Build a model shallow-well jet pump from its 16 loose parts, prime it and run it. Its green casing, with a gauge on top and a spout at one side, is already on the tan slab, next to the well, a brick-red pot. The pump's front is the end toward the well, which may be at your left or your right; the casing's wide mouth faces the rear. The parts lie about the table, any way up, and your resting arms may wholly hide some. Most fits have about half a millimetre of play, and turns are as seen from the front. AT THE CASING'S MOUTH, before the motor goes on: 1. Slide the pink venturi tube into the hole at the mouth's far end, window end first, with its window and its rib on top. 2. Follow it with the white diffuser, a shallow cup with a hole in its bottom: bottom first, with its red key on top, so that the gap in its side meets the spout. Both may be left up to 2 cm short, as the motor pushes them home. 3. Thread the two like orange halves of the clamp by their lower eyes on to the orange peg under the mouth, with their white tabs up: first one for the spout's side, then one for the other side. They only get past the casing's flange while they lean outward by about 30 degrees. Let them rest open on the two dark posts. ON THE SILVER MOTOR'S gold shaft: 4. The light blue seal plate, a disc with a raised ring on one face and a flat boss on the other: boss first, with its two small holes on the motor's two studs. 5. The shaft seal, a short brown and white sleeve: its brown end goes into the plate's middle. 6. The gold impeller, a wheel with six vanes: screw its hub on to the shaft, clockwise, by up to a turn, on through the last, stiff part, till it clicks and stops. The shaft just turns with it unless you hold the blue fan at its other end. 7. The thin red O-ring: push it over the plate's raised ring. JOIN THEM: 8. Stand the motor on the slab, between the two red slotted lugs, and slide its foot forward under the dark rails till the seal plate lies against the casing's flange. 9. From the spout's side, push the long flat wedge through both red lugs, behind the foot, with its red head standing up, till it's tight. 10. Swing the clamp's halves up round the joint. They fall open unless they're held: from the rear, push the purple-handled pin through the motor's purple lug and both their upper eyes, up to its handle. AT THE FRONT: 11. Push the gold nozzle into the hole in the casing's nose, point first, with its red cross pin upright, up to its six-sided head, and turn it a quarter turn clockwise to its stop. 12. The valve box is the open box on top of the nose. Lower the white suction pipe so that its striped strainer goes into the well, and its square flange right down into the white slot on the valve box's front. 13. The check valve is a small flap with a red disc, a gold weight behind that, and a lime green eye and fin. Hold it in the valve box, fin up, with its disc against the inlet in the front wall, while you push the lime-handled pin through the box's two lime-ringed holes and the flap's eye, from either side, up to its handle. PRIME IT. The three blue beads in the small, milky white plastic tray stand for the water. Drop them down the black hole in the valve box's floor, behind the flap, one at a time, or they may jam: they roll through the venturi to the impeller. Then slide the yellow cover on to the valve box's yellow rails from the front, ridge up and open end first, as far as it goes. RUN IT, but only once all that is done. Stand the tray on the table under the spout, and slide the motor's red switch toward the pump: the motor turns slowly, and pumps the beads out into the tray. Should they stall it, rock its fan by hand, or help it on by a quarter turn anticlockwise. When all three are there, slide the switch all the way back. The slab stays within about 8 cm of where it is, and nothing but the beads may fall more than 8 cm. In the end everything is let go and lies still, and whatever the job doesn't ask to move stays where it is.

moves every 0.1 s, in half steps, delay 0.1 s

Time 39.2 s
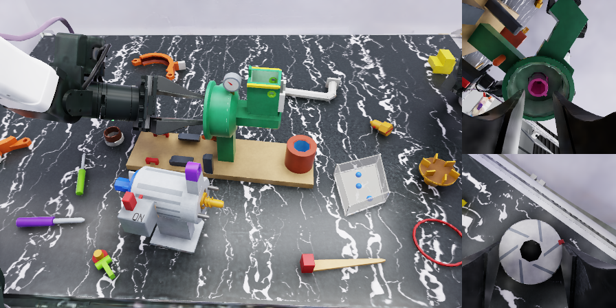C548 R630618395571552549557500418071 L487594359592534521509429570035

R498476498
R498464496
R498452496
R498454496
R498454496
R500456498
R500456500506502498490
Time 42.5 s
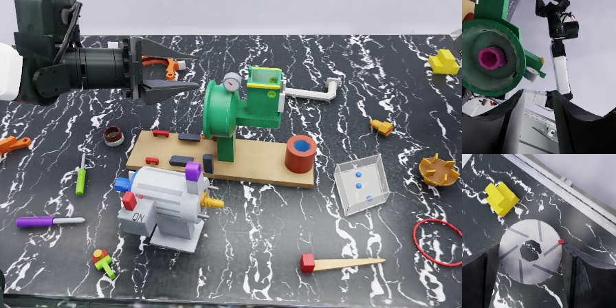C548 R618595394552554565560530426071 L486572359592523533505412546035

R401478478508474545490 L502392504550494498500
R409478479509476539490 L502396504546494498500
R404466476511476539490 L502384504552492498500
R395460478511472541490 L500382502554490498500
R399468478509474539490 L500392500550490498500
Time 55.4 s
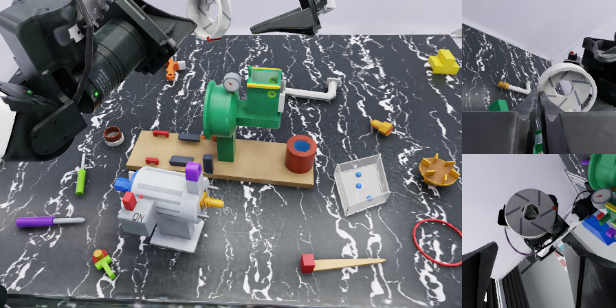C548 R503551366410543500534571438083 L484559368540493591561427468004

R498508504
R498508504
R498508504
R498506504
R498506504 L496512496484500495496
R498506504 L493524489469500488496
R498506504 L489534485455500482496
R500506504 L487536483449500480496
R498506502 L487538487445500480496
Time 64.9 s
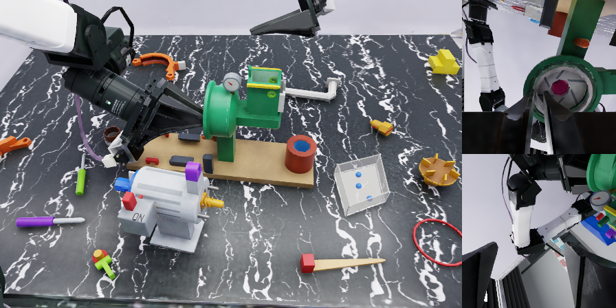C548 R503552366410543500534571438083 L489592349585548476513525596012

L500498494
L500498494
L484498497
L470498500
L460498503
L462498503498500500500
L467500509
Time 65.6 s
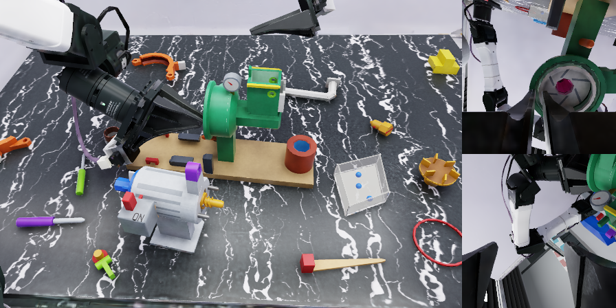C548 R503552366410543500534571438083 L486592347584547473515527595010

L469502518
L468502522
L468504524
L470506524
L470510522
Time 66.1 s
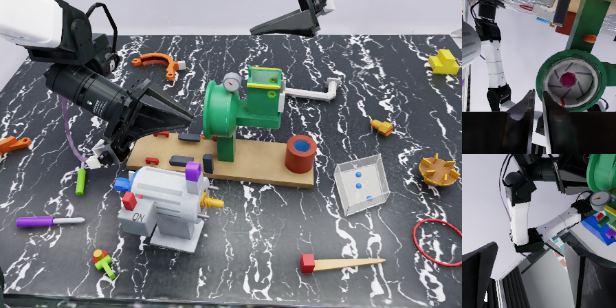C548 R503552366410543500534571438083 L482591347585546474516525595010

L474512522
L478514520
L482516521
L486516519
L486516521498496504500
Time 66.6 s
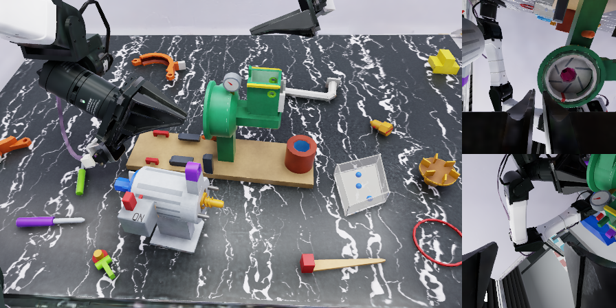C548 R503552366410543500534571438083 L480590347585546474516525595010

L486516523498496504500
L488516519498496504500
L491512511
L496508502
L498504500
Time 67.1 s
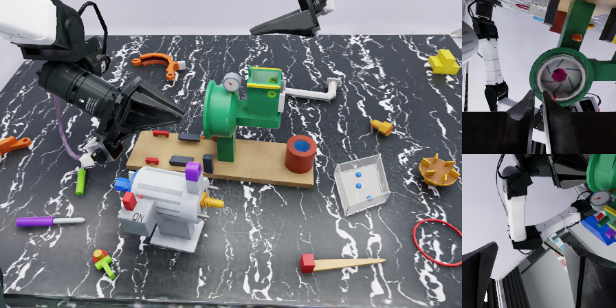C548 R503552366410543500534571438083 L479591349585546475514526595010

L498504500
L498504500
L498504500
hold
hold
hold
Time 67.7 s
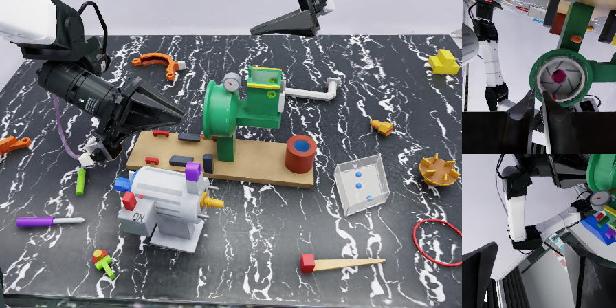C548 R503552366410543500534571438083 L479592349585547475514526595010

hold
hold
L496486522511506509500
L491474543523512520500
L489470557532518527505
L488476551534522533505
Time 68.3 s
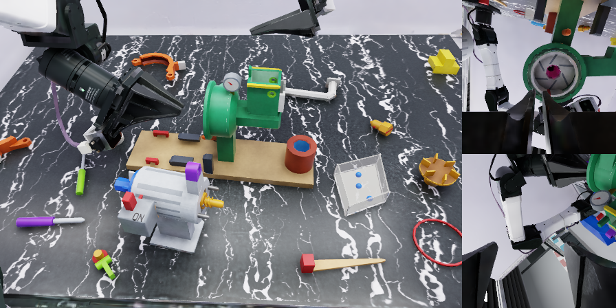C548 R503552366410543500534571438083 L478588356581554477516517597011

L487496537529524536507
L486508531527524538500
L486512529529524538505
L488514529531526539500
L490514529533526539500
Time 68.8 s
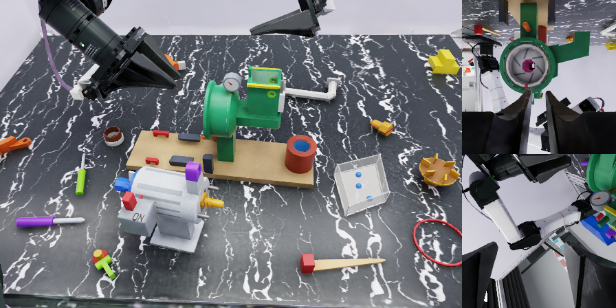C548 R503552366410543500534571438083 L475586366566573482526500597020

L489516533535526539500
L489520533535524539505
L489522537537524539505
L487522539537524539506
L487522543539524539500
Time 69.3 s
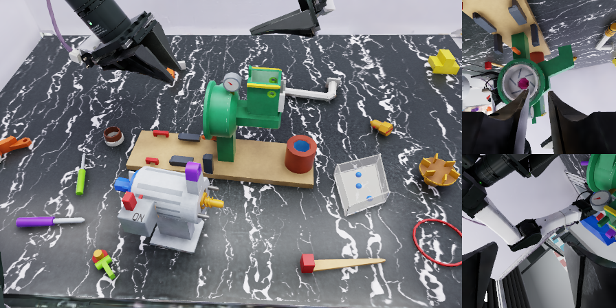C548 R503552366410543500534571438083 L473587373548587490538489592024

L488524545541524537505
L488524549541524537500
L490524553543526538505
L491520561547526538500
L493520566549526538505
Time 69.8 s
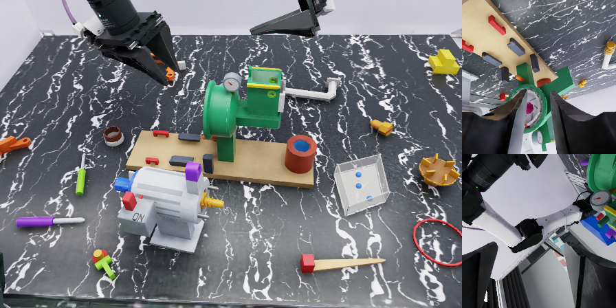C548 R503552366410543500534571438083 L471591378528596501554483582030

L493520568551524538500
L492520570553524536500
L492520570553524536500
L491522565551524536500
L491512567553524536500
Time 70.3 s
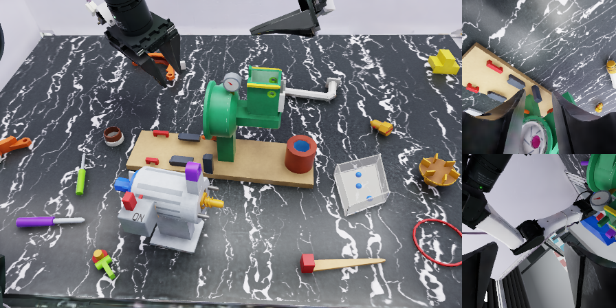C548 R503552366410543500534571438083 L469598386509598520571480567034

L492504572557524535500
L494498572559524535500
L494490574561524535500
L496478576564524533500
L498468580568524531500
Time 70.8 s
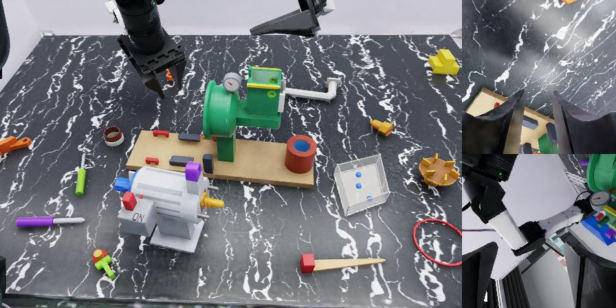C548 R503552366410543500534571438083 L466608392494592538585485551034

L498466582568524531500
L500466582568522531500
L501466584568522531500
L504464581568522529500
L504460577564520525500
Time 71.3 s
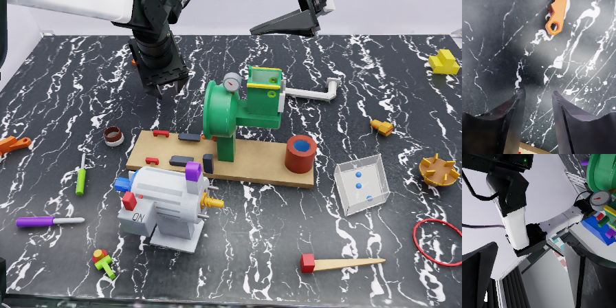C548 R503552366410543500534571438083 L464614399486579559594493532034

L504456571559516521500
L507452565553512514500
L510454557547508512500
L510464547541506509500
L509470541537506509500
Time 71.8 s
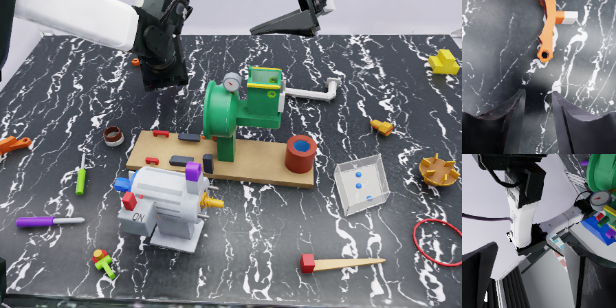C548 R503552366410543500534571438083 L464614406485565574598498522034

L507480535535504509500
L508488531531504510500
L508490525528502506500
L508486521522500504500
L509480517520500500500
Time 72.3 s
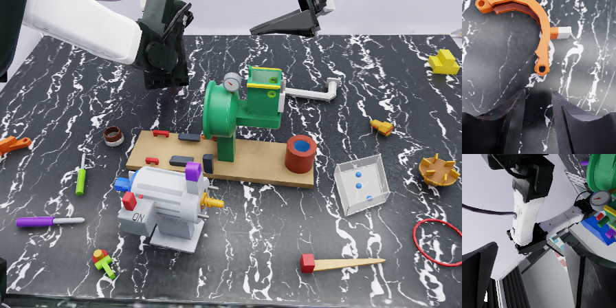C548 R503552366410543500534571438083 L463615409485558580598502517034

L509476515518498499500
L509478513518498497500
L509480511516496497500
L509482511514498497500
L507480511512498497500
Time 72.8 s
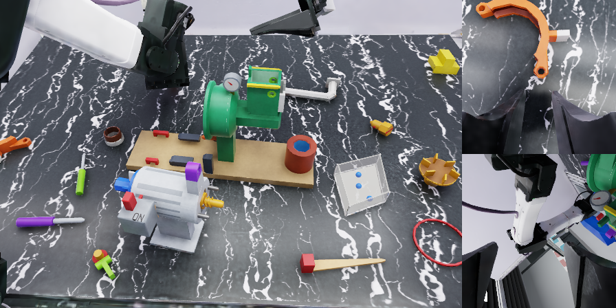C548 R503552366410543500534571438083 L464614410484555582598502517034

L505482510510498497500
L501488508508498499500
L502492504
L502496502
hold
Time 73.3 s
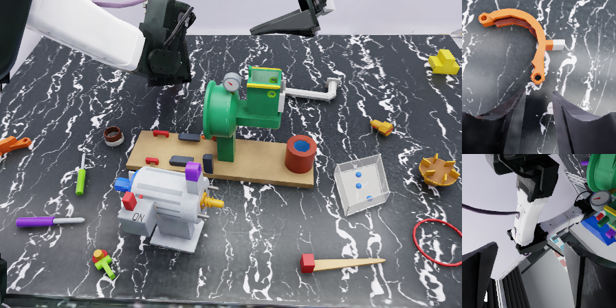C548 R503552366410543500534571438083 L464612411484551585598500519034

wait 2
L495508510
L491516517
L490520525
L490518525498502498500
L494512530
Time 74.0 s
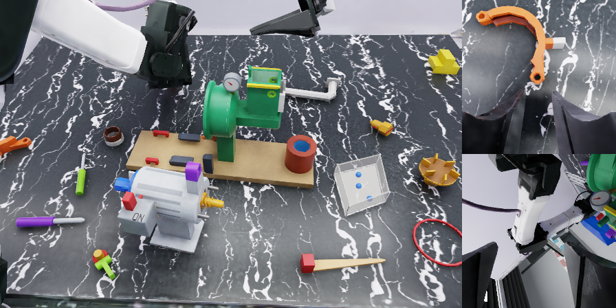C548 R503552366410543500534571438083 L464615411483551584598502518034

L495498534504504494500
L499494538504504494500
L501498538504506494500
L503500538504506494500
L501500534504506494500
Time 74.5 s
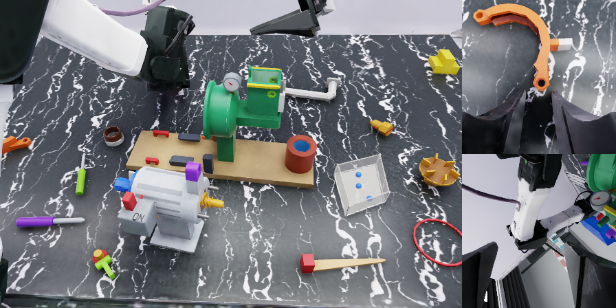C548 R503552366410543500534571438083 L463618414484552584598503517034

L502496528504504494500
L504492524502504494500
L504490522502502494500
L504492522502502494500
L503492518
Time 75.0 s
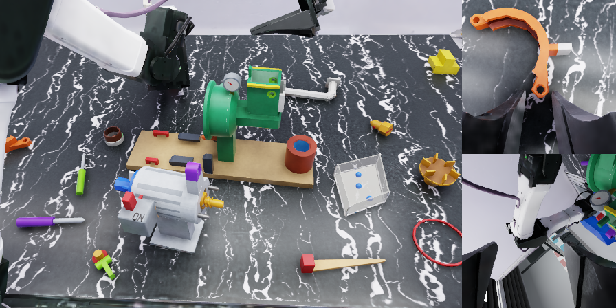C548 R503552366410543500534571438083 L463618416485551585599502517034

L501496514
L499500508
hold
hold
hold
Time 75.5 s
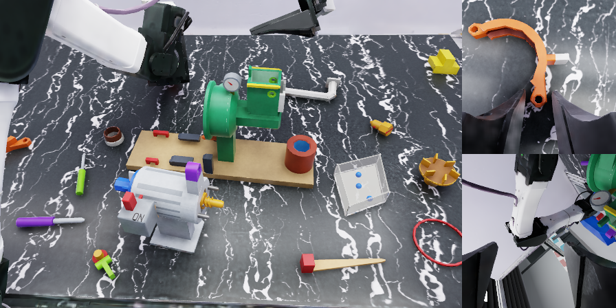C548 R503552366410543500534571438083 L463617418486551585599500516034

hold
L500500498500500502466
L500500498500500502466
L500500498500500502478
L500500498500500500483
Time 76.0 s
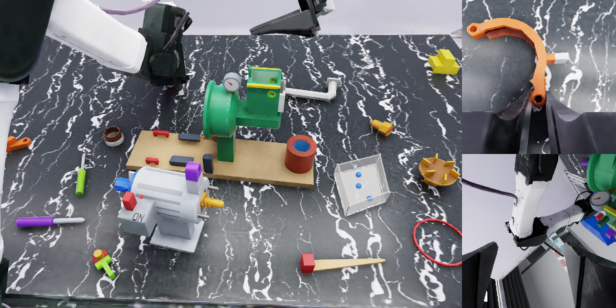C548 R503552366410543500534571438083 L463617418487551585599500516018

L498500498500500502483
L498500498500500502483
L498488498
L498474498
L496462498
L498452498
L496452498
L496454498
L496454498
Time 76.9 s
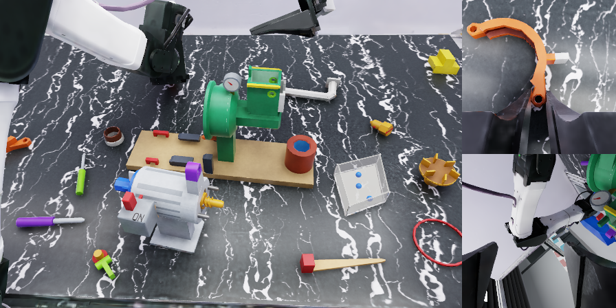C548 R503552366410543500534571438083 L463617418486553584599501516018

L498454500
L498456500
L500456504506500498490
L502462506508498497490
L502476506506498498490
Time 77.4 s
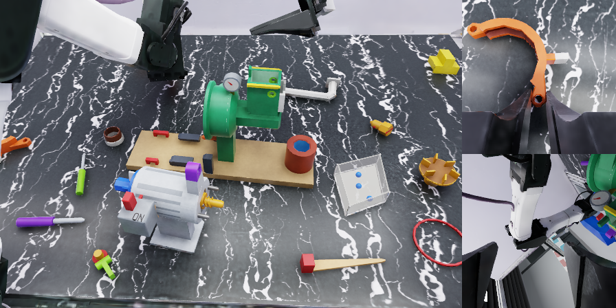C548 R503552366410543500534571438083 L463613417486553584599502515018

L500492506
L498502504
L498502504
L500504502
L500504502
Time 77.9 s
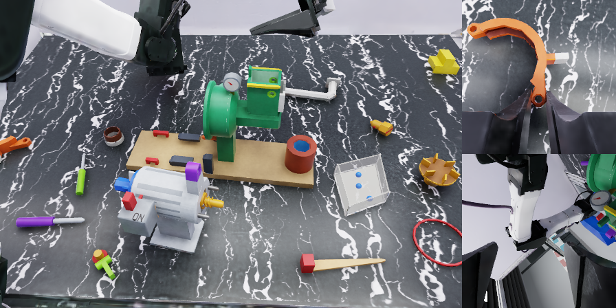C548 R503552366410543500534571438083 L463611418486551585599501516018

L500504502
L500506502
L500506502
L500506502
L500508500
L502508500
L502486494491494487490
L501466488482486476490
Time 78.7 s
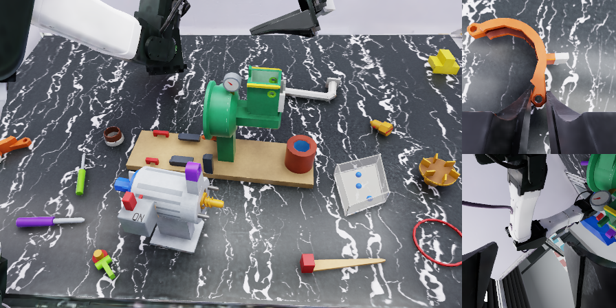C548 R503552366410543500534571438083 L462610418485551585599501517018

L500452476473480466490
L503448460467478461490
L499454442461478459490
L498456430459478457490
L500460424457478457490
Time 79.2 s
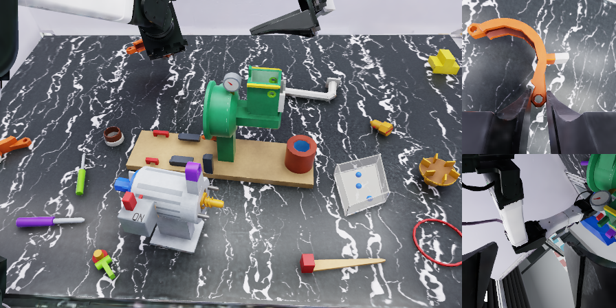C548 R503552366410543500534571438083 L464600417486563576594484530019

L500464420457478457490
L502466418455476456490
L505466414455476454490
L507466412455476454490
L507464410457476455490
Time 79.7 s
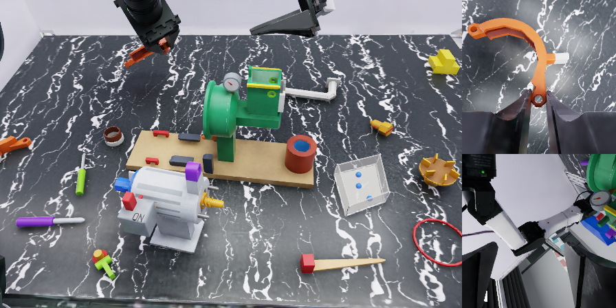C548 R503552366410543500534571438083 L464594409493579561582470548019

L509464410457476455490
L511462411457476455490
L513462411457476455490
L513462411458476453490
L515464409458476453490
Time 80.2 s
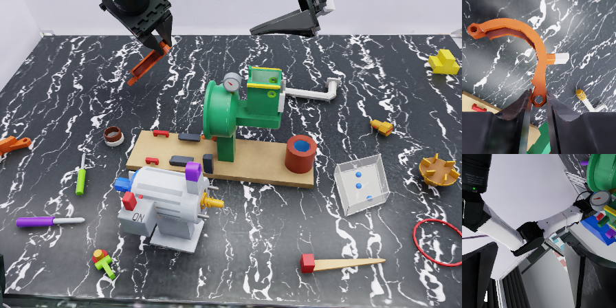C548 R503552366410543500534571438083 L465589400505589545566463566019

L519462409458476453490
L521462411458476453490
L525464412458476453490
L527468412458476451490
L529472412456476450490
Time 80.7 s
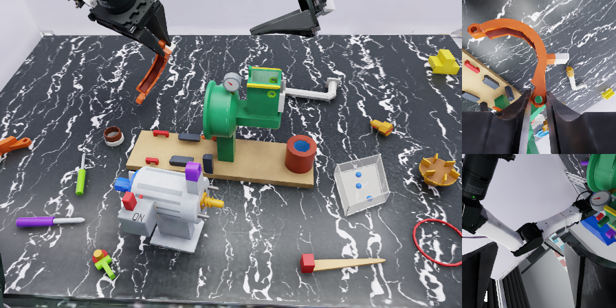C548 R503552366410543500534571438083 L467584391521593532545462581019

L531484410454476450490
L535494410450476452490
L541504413452478452490
L544506421453480456490
L542504431461484461490
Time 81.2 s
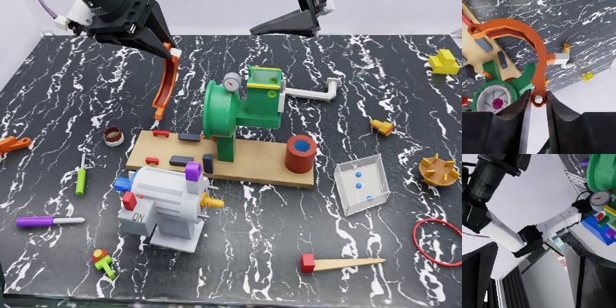C548 R503552366410543500534571438083 L472584381538591518525471593019

L542496449472488468490
L539492459478492474490
L537490463483494481490
L537492463483498483490
L537496459483500485490
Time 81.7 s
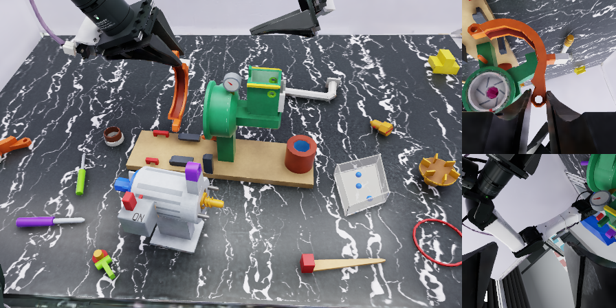C548 R503552366410543500534571438083 L476584380546588515515475596018

L536498457483502485490
L532500456483500487490
L525500458483502489490
L519498459485502489490
L515494461485502489490
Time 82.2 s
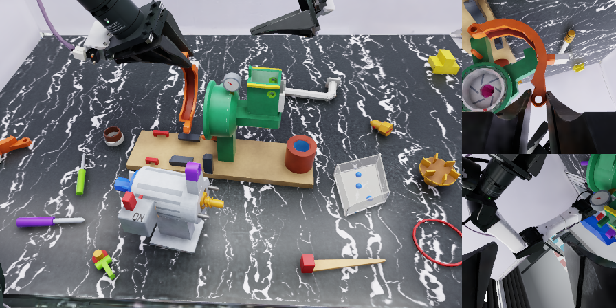C548 R503552366410543500534571438083 L479585380547587515513477596018

L511496461487504489490
L511496459485504491490
L511496459485504491490
L509494463487504491490
L507496468488502495490
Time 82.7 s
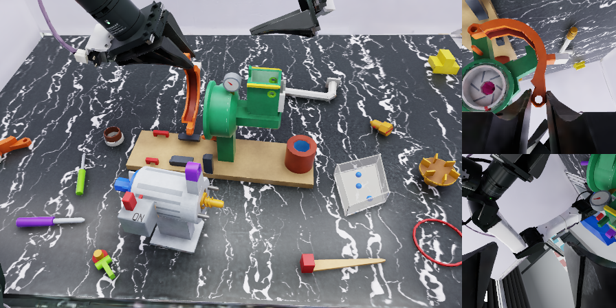C548 R503552366410543500534571438083 L480584378550586513513478597018

L504500478492502497490
L503502488
L500504496
L498504500
L498504502
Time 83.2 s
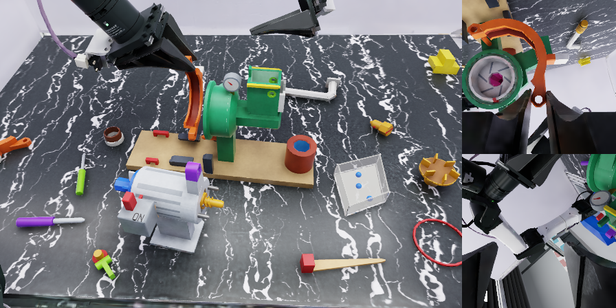C548 R503552366410543500534571438083 L481584374552585509513482597018

L498504504
L498504504
L500504504
L498504504
L500502504
L498502504
L500502504
L504504502
L510504503
L514504501
L518504501
L514504505
L508504507
L501504510
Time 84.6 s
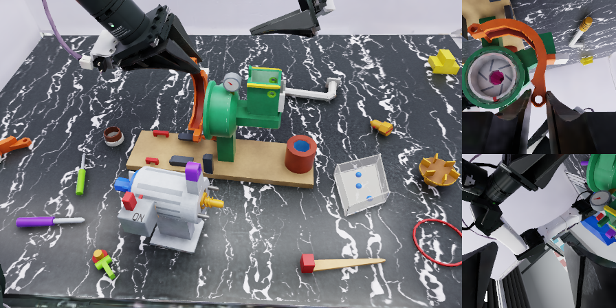C548 R503552366410543500534571438083 L484584373552585508514482597018

L499504510
L499504510
L499504510
L499504508
L499504508
L500504506
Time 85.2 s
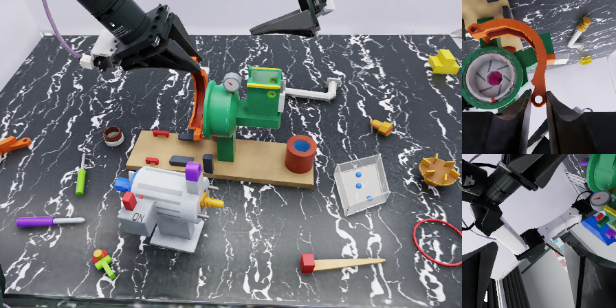C548 R503552366410543500534571438083 L484584374552585509513481597018

L502504504
L502504502
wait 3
L504502500
L508502501
L510500499
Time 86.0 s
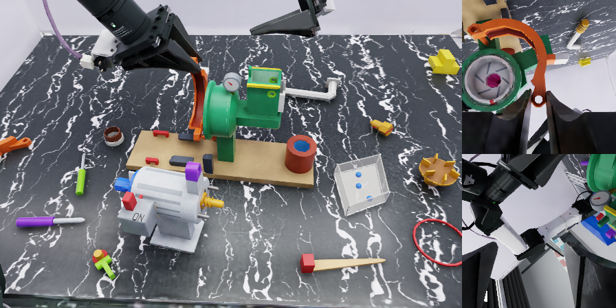C548 R503552366410543500534571438083 L484584374551585509513482597019

L510498501
L510496501
L512496501
L510496501
L510496501
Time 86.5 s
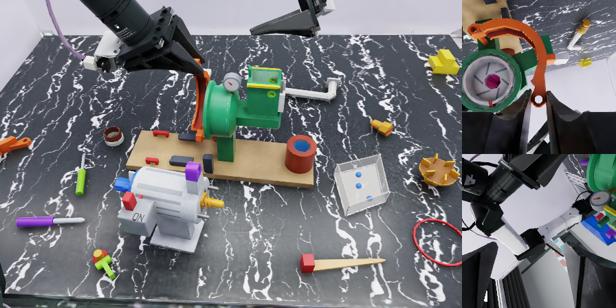C548 R503552366410543500534571438083 L485585374551586509513482598018

L510496501
L510496501
L510496501
L510496501
L508496501
L506496500
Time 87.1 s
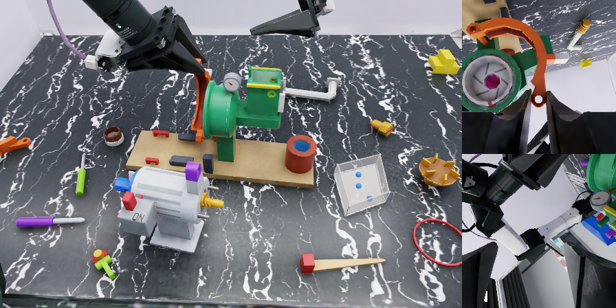C548 R503552366410543500534571438083 L485585374550586509513481597018

L504496500
L504496500
L504496500
L504496500
L502496500
L502496500
L502496500
L502496500
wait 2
L494502502
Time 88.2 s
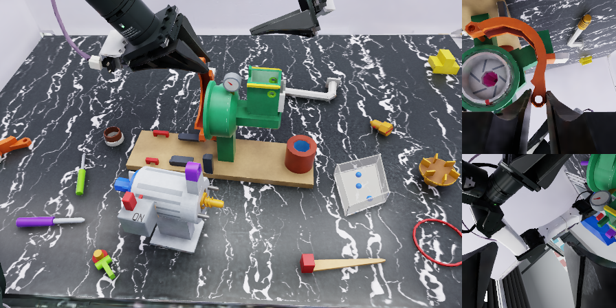C548 R503552366410543500534571438083 L487584374553585509513481597018

L490500501
L490500501
L498500500498498502490
L506500498498498500490
L508500497
L512500497
L516500495500498498490
L518500495
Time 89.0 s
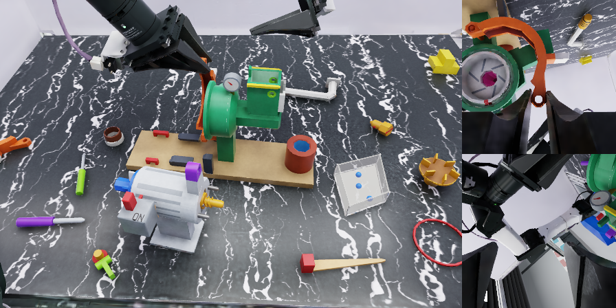C548 R503552366410543500534571438083 L488584374553585509513482597018

L520500496500500496490
L522500496
L522500496498498494490
L518500497
L514500497
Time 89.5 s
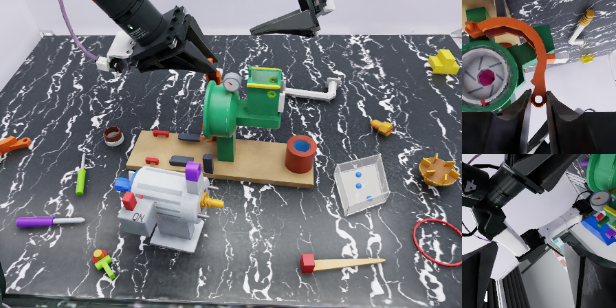C548 R503552366410543500534571438083 L490584374553584509513481597018

L510500499
L510500499
L510500499
L510500497
L508500497
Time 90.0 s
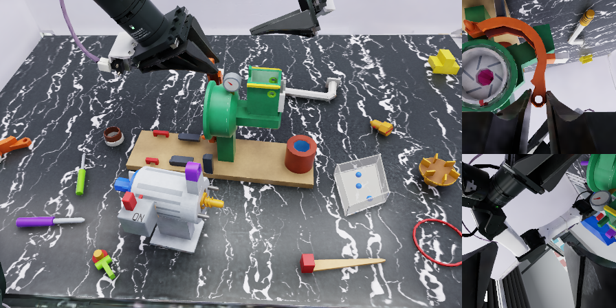C548 R503552366410543500534571438083 L491584374553584509512482598018

L506500496
hold
hold
hold
hold
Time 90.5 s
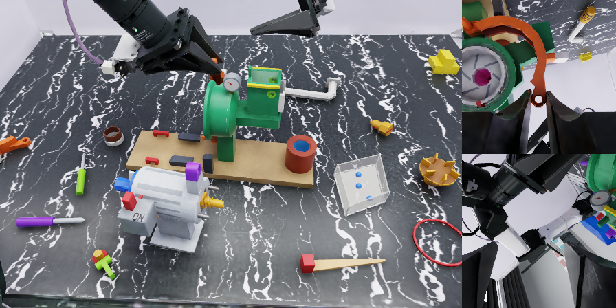C548 R503552366410543500534571438083 L492584374555583509511482598019

L498498498
L498498496
L496502504494502502490
L493508511486502501490
L495512518478502502490
L496518522472502504490
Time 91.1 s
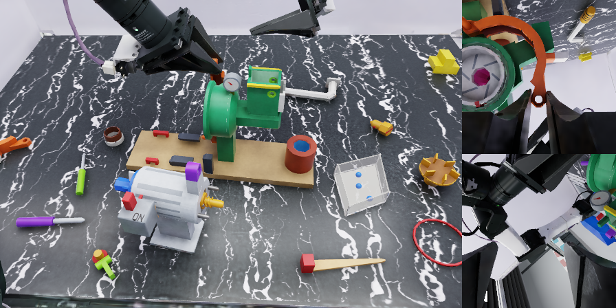C548 R503552366410543500534571438083 L492585374555583508511484598019

L499514514478502502514
L497508508486502501512
L494502504494502502511
L490502503
L490506503496502504500
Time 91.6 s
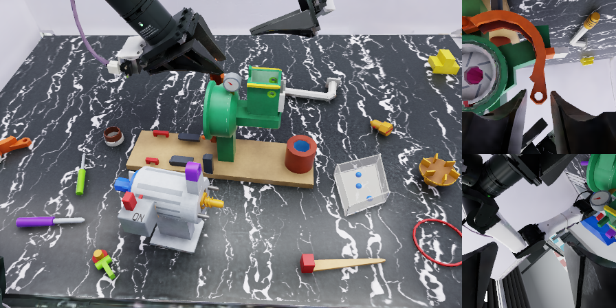C548 R503552366410543500534571438083 L493586377556583500511492599030

L488510501494502506500
L478494498494502506500
L468480495494500506500
L460460497
L456450497
